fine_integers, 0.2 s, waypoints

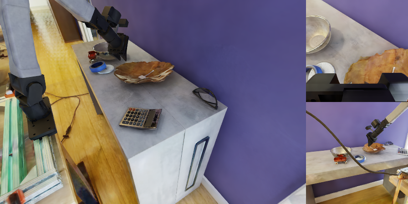R 400 199 96, 55 40 -73, 60 -80 1, 32. Camera 118 -530 433, 41 65 -64, 83 -56 -4
40047,19862,9615,-25921,-8740,-10234,3243

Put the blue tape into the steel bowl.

35948,23469,10921,-25438,-9670,-9877,3244
